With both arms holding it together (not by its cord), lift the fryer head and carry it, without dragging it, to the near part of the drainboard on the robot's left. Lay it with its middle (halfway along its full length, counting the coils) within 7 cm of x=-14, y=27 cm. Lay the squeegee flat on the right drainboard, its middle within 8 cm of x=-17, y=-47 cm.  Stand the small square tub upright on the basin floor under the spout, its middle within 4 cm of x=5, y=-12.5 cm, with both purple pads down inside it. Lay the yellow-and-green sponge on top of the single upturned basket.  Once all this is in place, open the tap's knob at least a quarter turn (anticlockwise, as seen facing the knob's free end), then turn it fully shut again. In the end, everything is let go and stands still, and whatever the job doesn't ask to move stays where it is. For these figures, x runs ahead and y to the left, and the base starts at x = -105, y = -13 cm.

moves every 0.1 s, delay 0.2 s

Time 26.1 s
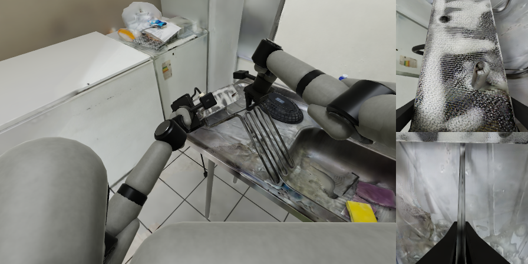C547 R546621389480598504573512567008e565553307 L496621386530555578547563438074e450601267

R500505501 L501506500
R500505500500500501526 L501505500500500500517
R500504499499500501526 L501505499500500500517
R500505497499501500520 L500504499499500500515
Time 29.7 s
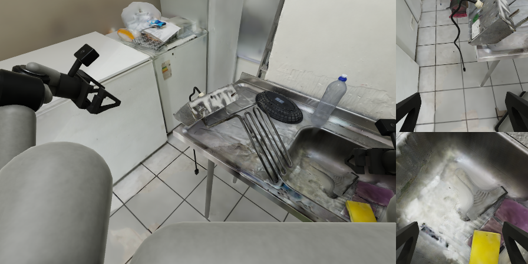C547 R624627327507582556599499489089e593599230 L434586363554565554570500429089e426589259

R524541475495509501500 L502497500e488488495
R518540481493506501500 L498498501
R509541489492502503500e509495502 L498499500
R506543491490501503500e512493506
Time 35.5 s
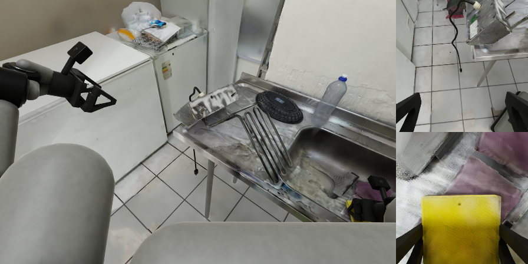C547 R638672312509593536598499478071e593600228 L434585363555564554570499429089e421584257

hold
hold
hold
hold
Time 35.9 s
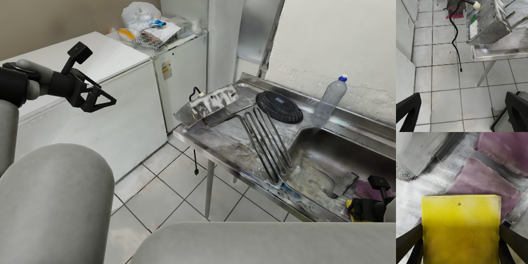C547 R638672312509593536598499478071e593600228 L434585363555564554570499429089e421584257

R499486500
R499473500
R500452504505500498490
R500442505508500497490
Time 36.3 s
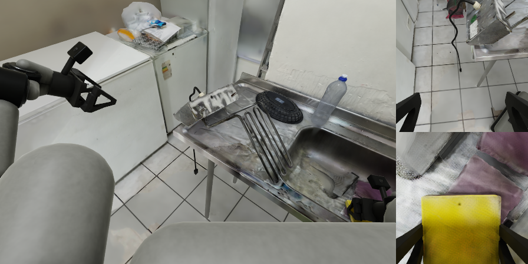C547 R637667313508593536598500478071e593600227 L434585363555564554570499429089e421584257

R492441506511499498490
R487444507513499499490
R473453511511496499490
R462459515508492499490
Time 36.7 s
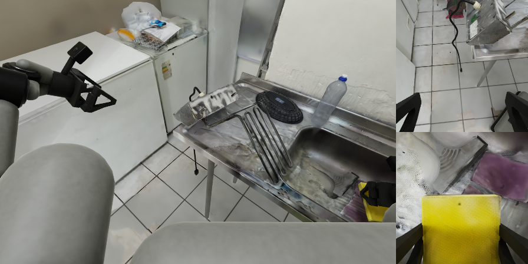C547 R635642317511585551598499480071e592599223 L434585363555564554570499429089e421584257

R452467518505488500490
R451472519503487500490
R447477521502486500490
R445476524502485500490e523486514
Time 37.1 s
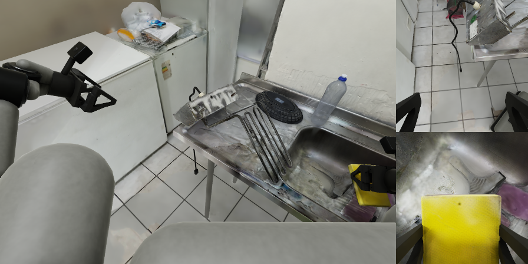C547 R617628324504581559600500494071e592599223 L434585363555564554570499429089e421584257

R449476522501486499490e535476516
R454476521501486497490
R466481517501489497490
R476485514501492498490
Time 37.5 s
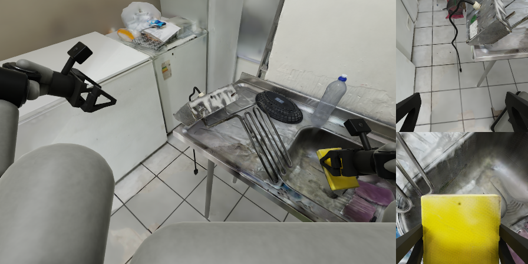C547 R593620333489580559599502516071e599595228 L434585363555564554570499429089e421584257

R490491508501496498490
R498495503
R502497501
R502498500
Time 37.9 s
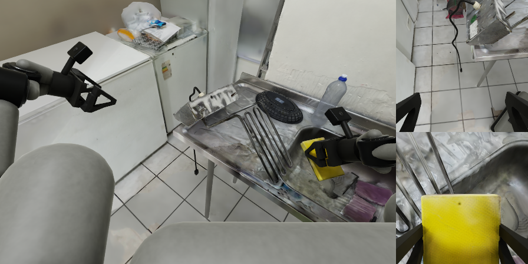C547 R587617337485580559597501524071e604591233 L433585363555564554570499429089e421584257

R503498501
R502498501
R502498500
hold
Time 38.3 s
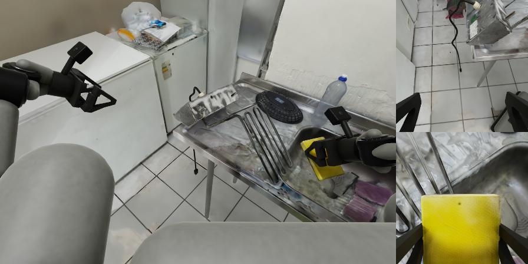C547 R587617337486580559597500524071e605590233 L434585363555564554570499429089e421584257

hold
hold
hold
hold
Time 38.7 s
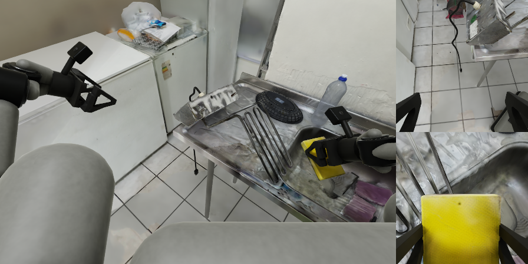C547 R587617337486580559597500524071e605590233 L434585363555564554570499429089e421584257

hold
hold
hold
hold
hold
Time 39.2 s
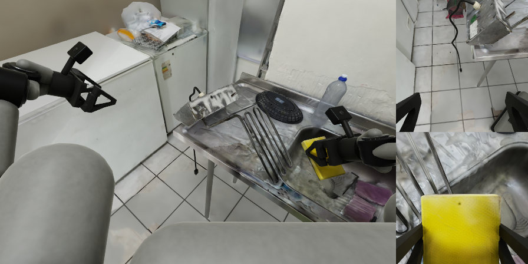C547 R587617337486580559597500524071e605590233 L434585363555564554570499429089e421584257

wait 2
B506501497
B511501494
B516502492
B519502491
B520502490
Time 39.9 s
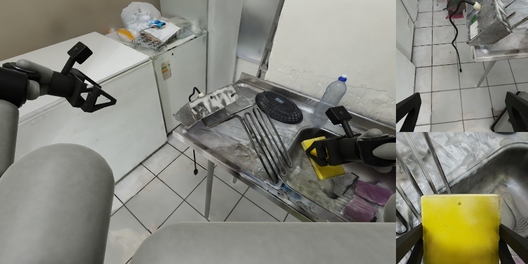C547 R587617338486580559597500523071e605590234 L434585365556564553570499428089e421584259

B520502490
B520503491
B520503491
B520503491
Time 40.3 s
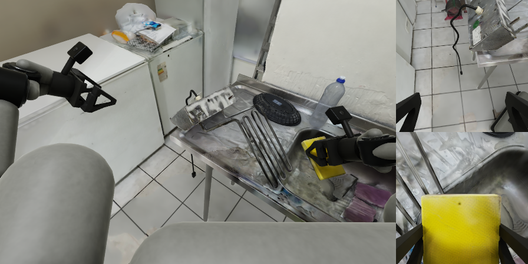C547 R583614342485580559597500525071e603587239 L429583365554564555571499430089e418582259

B520502491
B520502490
B520502490
B520502490
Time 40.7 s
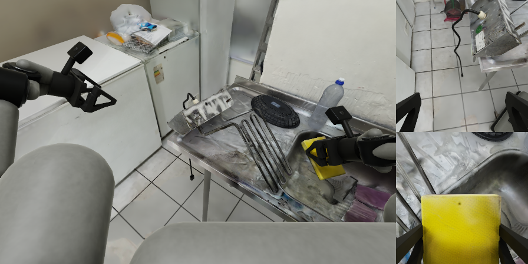C547 R589616341486580559597500523071e606589237 L435584367556564553570499428089e422583261

B520503491
B520503491
B520503491
B520502491
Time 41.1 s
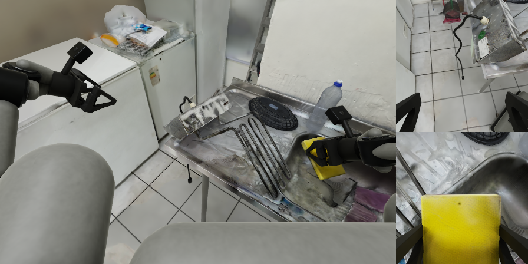C546 R589615343486580559597500524071e606588239 L435584369555564554570499429089e422583263

B520502491
B520502491
B520503490
B520503490
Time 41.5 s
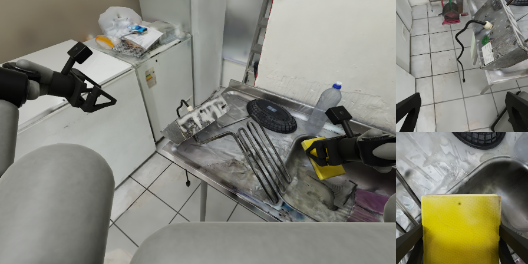C547 R588616340486580559597500523071e605589236 L434585367556564553570499428089e421584261

B520503490
B520502491
B520502491
B520502491
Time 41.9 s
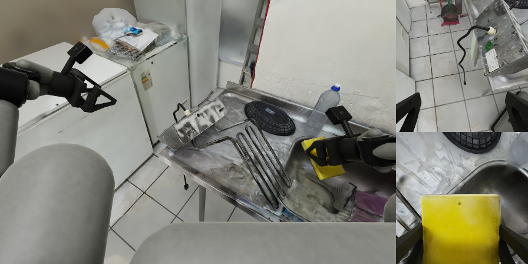C547 R592618340486580559597500524071e610592236 L438587365555564554571499429089e426586258

B520503491
B520503491
B520503490
B520502490
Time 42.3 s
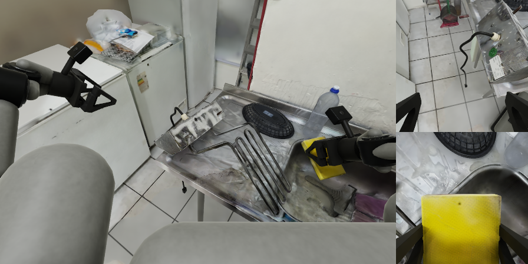C547 R590617341486580559597500523071e607591237 L436586367555564554570499429089e423585261

B520502490
B520502491
B520503491
B520503491
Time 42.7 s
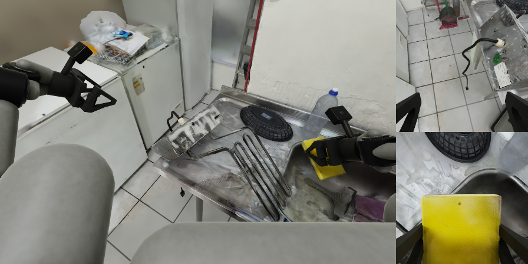C546 R592614340487580559598500522071e608587237 L439583369556564553569499428089e425582263

B520503491
B520503491
B515502493
B510501496
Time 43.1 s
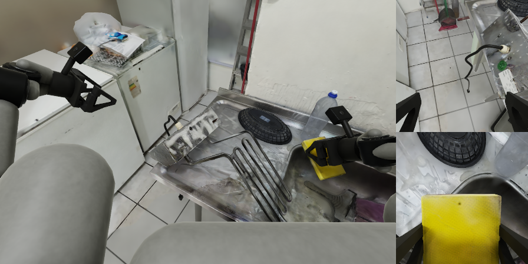C547 R590616339486580559597500523071e607589235 L437585366556564553570499428089e424584259

B505501498
hold
hold
hold
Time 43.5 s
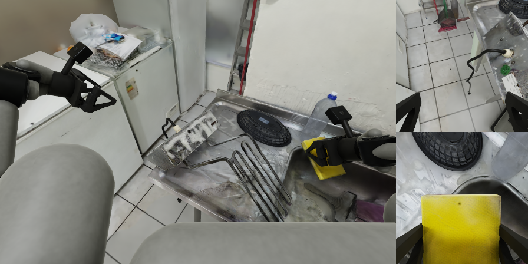C547 R586621342486580559597500524071e604595241 L432590367555564554571499429089e421589260

R494500511499501500490
R488500522498501500490
R480497539496501500490
R478493551496501498490
R474490558497501498490
R474489559497502498490
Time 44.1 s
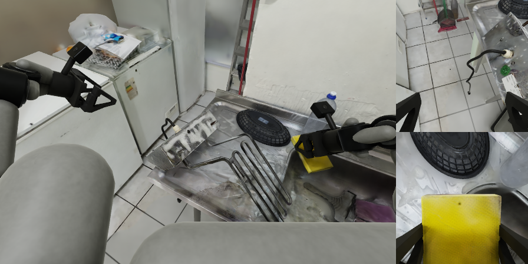C547 R579624353487584552597501523071e600596256 L432590367555564554571499429089e421589260

R469492558496501500490
R468492558496500500490
R474497559497501499490
R476501560498501500490e472462552
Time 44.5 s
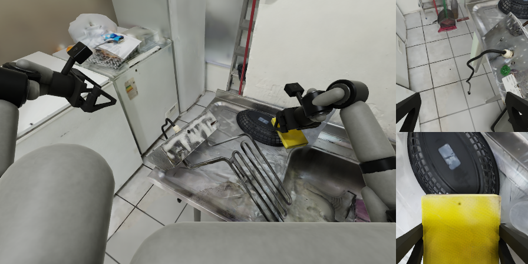C547 R569625375491589545598499521071e589592281 L432590367555564554571499429089e421589260

R483510550e476464540
R488515543
R494517526
R496516512
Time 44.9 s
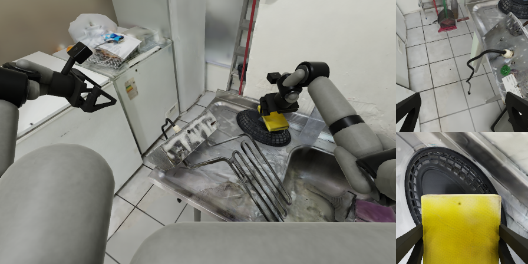C547 R565631396492590543598500519071e581580297 L432590367555564554571499429089e421589260

R492507505500498500517
R492501502500498501517
R494497502500498501516
R495497501
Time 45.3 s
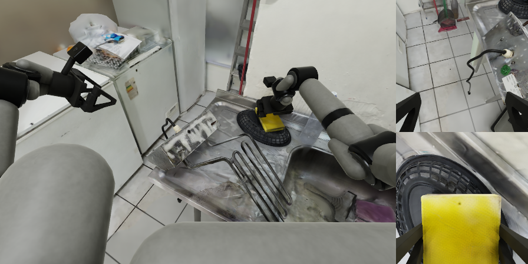C547 R565636399493590543598499519083e578576301 L432590367555564554571499429089e421589260

R496498501
R496499501
R496499501
R497498501
